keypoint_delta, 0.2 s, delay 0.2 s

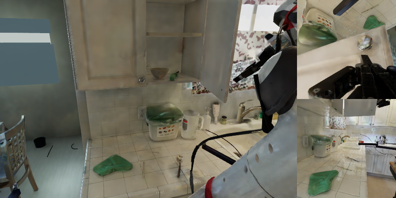R 393 158 752, -59 71 39, -55 1 -83, 0. Camera 730, 0 31 95, 100 0 0

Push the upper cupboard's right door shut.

R499499498496499497501499504
